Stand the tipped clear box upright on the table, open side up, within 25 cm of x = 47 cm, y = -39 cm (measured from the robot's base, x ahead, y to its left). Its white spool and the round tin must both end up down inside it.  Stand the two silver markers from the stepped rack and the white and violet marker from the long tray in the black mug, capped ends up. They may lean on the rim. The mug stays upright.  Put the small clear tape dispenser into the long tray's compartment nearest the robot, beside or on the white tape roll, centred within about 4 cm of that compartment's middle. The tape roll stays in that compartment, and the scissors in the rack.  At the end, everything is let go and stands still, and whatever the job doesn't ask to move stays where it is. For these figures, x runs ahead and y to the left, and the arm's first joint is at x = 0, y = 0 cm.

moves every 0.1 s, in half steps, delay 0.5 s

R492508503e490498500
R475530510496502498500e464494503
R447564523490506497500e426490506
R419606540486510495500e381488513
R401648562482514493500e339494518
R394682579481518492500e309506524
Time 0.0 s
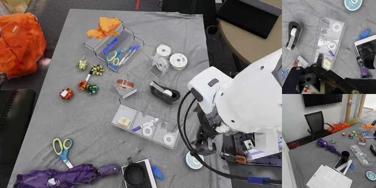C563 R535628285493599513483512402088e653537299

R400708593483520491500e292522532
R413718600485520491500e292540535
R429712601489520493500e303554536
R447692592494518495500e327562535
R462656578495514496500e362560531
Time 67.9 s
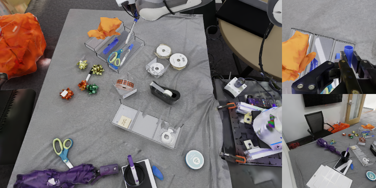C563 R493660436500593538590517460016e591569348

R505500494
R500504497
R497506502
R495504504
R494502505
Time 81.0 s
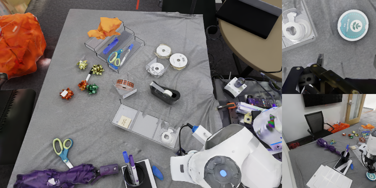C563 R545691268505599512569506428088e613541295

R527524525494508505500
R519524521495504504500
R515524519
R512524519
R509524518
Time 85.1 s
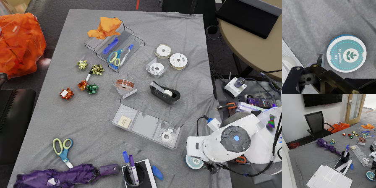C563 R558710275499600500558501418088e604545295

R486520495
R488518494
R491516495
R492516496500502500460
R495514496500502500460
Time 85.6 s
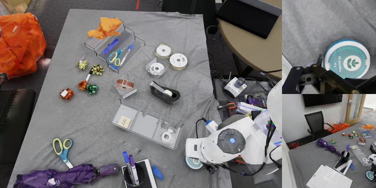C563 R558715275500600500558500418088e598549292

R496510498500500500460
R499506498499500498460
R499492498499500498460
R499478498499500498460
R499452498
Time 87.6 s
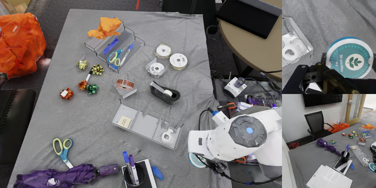C563 R553685273499600500556500417078e631537299

R505492506
R502496506
hold
hold
R498504497
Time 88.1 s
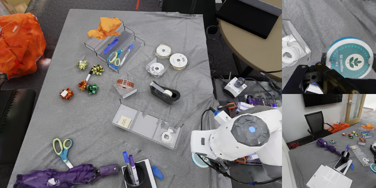C563 R556685273500600499557499418078e633536299

R498504497
R498504497
R498504497
R498504497
R498504497
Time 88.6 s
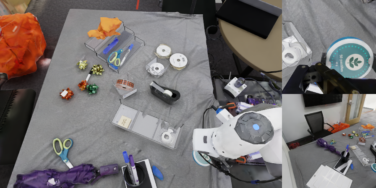C563 R557684274500600500557500418078e635536300

R498504497
R498504497
R496502498
R496502498
R495500496
R495500496
R496500498
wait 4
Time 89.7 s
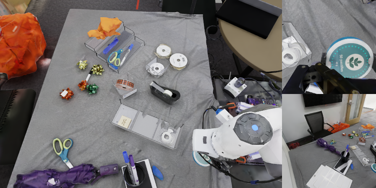C563 R557684274501600500557499418078e635536299

R488498507500504500490e493500501
R454496526498510501490e472502504
R408492561496520501490e441506508
R357492613494530499490e405512521
R319498678493540498490e373524538
R363506649496528495490e390522532
R362518701499532493490e377532547
R370526753499536493490e373544571
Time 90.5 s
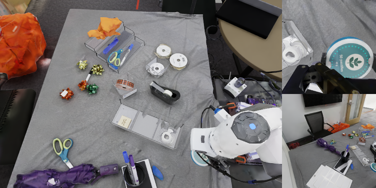C563 R552683276499600498554499416078e631537300

R404520703499528493490e404538562
R414526764501532494490e401550587
R442534801502534493490e408560604
R463526726502524493490e433548580
R489532754504526492490e440554589
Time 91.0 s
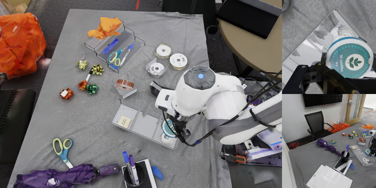C563 R525682308496600495531497405078e616540308

R514532750505524491490e450556589
R529528740505522491490e461556586
R532522688505516491490e473546569
R519514609502506493490e482530542
R503506540501500494490
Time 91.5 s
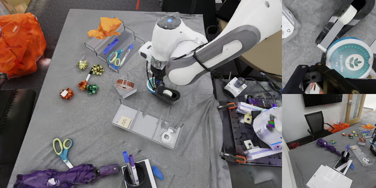C563 R514686359496600497508497400078e602548323

R494498502501496494490
R495494494501496494490
R499492496502496496490
R503492500
R505494504
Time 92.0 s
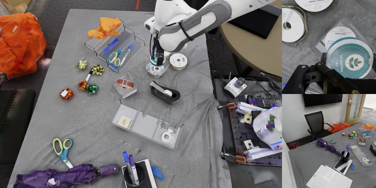C563 R519691393498600499495499400078e597555335

R508494504
R505496504
R503496500
R502496499
R500496497
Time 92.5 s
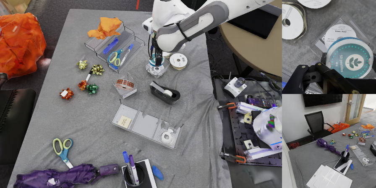C563 R518691392499600499497499400078e596556335

R502498499
R502498499
hold
hold
hold
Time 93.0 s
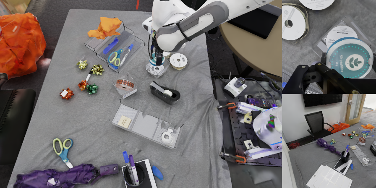C563 R519691392500600500497500400078e596556335

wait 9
R503510500
R502522503
R502530509
R500538513
R494536515
R491530515
R488534514
R485538514
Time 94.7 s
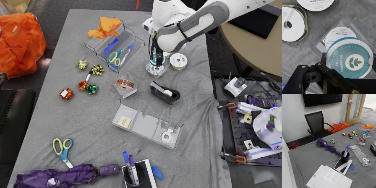C563 R520691391501600499497500400078e596556335

R485546514
R484552515
R484554515
R484556515
R481554515
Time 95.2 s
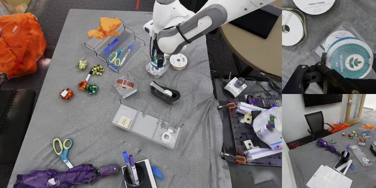C563 R521694392501600499496499400078e594557336

R479552516
R481540515
R483530513
R481522512501500504514
R480518513501500504506
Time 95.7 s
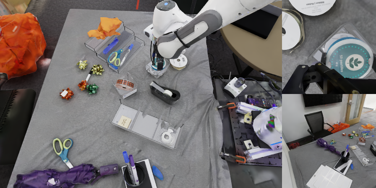C563 R521701392502600500496500400078e592560337

R480518513501500504506
R481518512
R483502511500500503460
R488484507500500503460
R491456505500500503460
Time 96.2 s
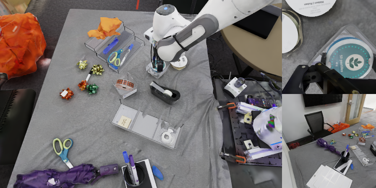C563 R521704392502600500496500400082e591562338

R498434501498500501460
R497418502498494501462
R495410504497488502472
R484428515499476506482
R474452522501466507492
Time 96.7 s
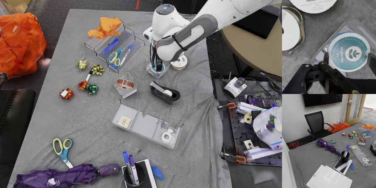C563 R520703393500600501496501400060e591561338

R465480530500456510500
R456498534500450510500
R448510540501448512500
R440518544503448513500
R434522546504446515500
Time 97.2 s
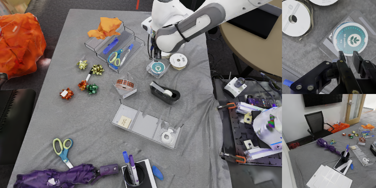C563 R516690396497600502504503400022e595558337

R431522548503446518500
R430520550503446518500
R430518550503448518500
R428518551503448518500
R427518549503446518500
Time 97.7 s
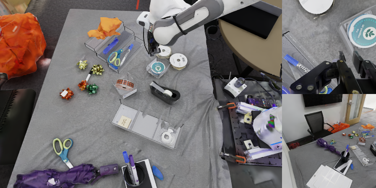C563 R509689403490599502534506406022e595561342

R427518549503446518500
R427520549503446518500
R428520548502446516500
R428520548502446516500
R430524547501448514500
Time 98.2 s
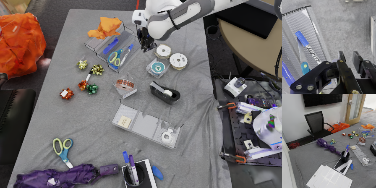C563 R499691411480598501562513422022e593568350

R432528545501450514500
R440542537501462512500
R447550526500474510500
R457550516498482507500
R465546507498488504500
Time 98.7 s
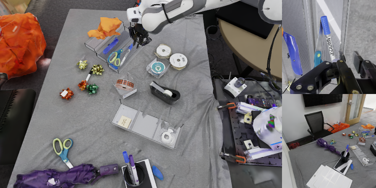C563 R488693419472596496581522446022e592579358

R472538504498492504500
R478530502498494501500
R480524498498494501500
R482522496498494501500
R485522494500494500500
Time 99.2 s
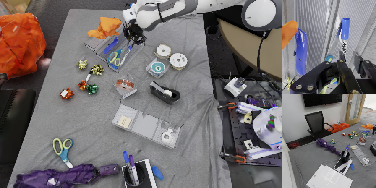C563 R482701424468594493587526459022e590591363

R487524493500494500500
R489522493500494500500
R489516496
R490510497
R489506499
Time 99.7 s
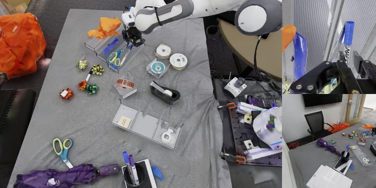C563 R480705425468594492587527459022e588596364

R489506499
R490506497
R492506496
R495506496
R496502498
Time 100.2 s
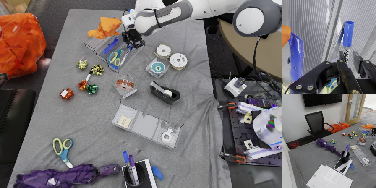C563 R480707424468594492588526460022e588598365

hold
hold
hold
hold
hold
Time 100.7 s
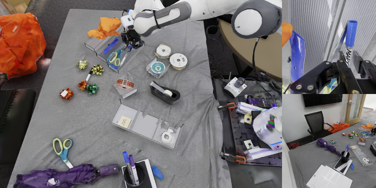C563 R479708424468594491588527462022e587599364

hold
R498506497
R495512494500502503500
R494518495
R494522495
R494524499
R492524503
R491518505
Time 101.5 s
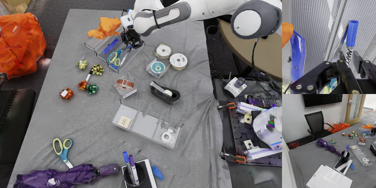C563 R479708424468594491589527462022e587600364

R491510505
R492504506
R492504506
R492506506
R492506506
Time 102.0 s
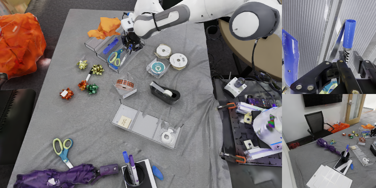C563 R479712422468594490589526461022e587601365

R491506505504500505478
R492506503502500503478
R496506501502500503481
R497504500501500502486
R508494497500500500486
R515482493500500500486
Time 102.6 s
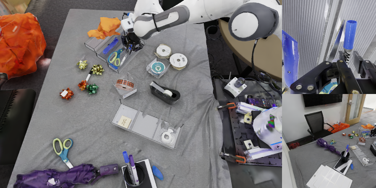C563 R479712423468594491588527461020e587602365

R521458494
R525436496
R535408490
R545388486
R548374478507504492490
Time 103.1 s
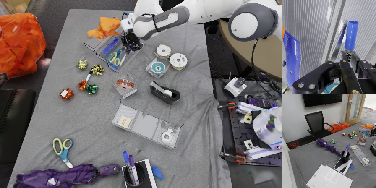C563 R478712423466594492588528462014e587601365

R552368472515506486490
R548364468525512480490
R550360469534516476490
R549358472540518474490
R549356475543520474490
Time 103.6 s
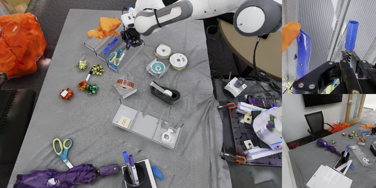C563 R478701425464593494587531462014e588594363

R552360480543522474490
R555366486540524477490
R558390490532522480490
R558410496523520484490
R558442500514516489490
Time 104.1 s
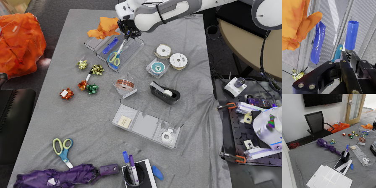C563 R478678422473595515589530465014e588577352

R556466504507514492490
R553480507502512493490
R549486505501512494490
R545484503499512496490
R543482500499510496490
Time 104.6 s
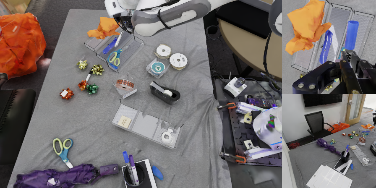C563 R478660419483591537589530466014e587566340

R537482499500508497490
R528484496
R516490495
R506498495
hold
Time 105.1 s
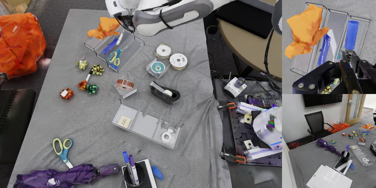C563 R481660420486591538588529463014e588564338

R496506501
R495504504
R494502505
R492502506
R492502506
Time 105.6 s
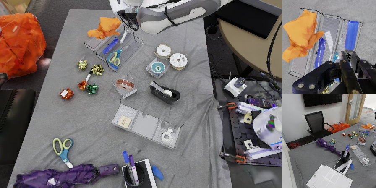C563 R485657419488591539588528461014e590561337

R492502506
R492502506
R491502505
R491502505
R491502505
R492502503
R495502504
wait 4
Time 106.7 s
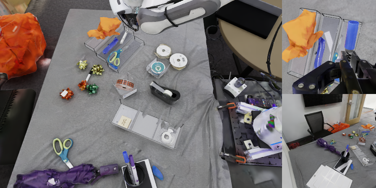C563 R485658420488591539588528461014e590562337

hold
R495500484500498497490e498498494
R479502440501492492490e492496481
R460506374501484484490e484490457
R446508296504478476490e478486429
R445506229508472468490e478478403
R470500288508480474490e490478422
R488488266514478472490e499472410
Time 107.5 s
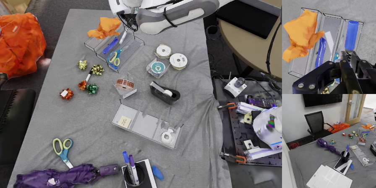C563 R483658419488591540588528463013e588562335

R512476248522474470490e513464399
R529464204531468468490e523458379
R536468272526476478490e526462406
R553456264531474481490e538458402
R572444272539472485490e549458404
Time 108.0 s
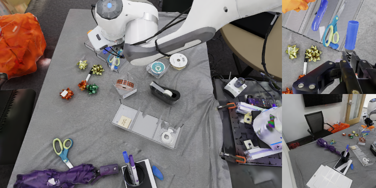C563 R470660378494590543597516481013e584561321

R586430259544468489490e560456398
R575442323534476494490e554462426
R581436334534476499490e560464433
R584430357535478503490e563466444
R586428365535478506490e562468449
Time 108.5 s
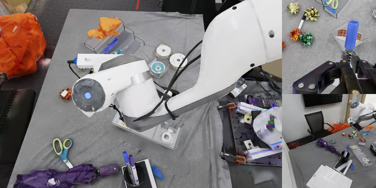C563 R470656328496581559600503503014e584558302

R582434381532480508490e560470456
R569448419523486507490e550474474
R550466469514494505490e535478493
R533480507507500502490
R524486524
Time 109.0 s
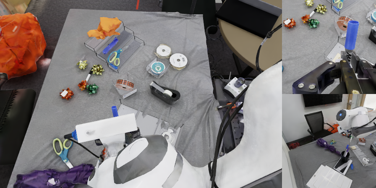C563 R480645289483565574597499523014e591555287

R522488526
R525488519
R525488513
R523490510
R518492507
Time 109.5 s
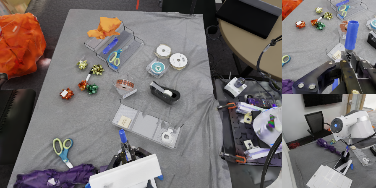C563 R485640277476557578596500529014e596553281

R510496503
R504500502
hold
R497502500
R496502498
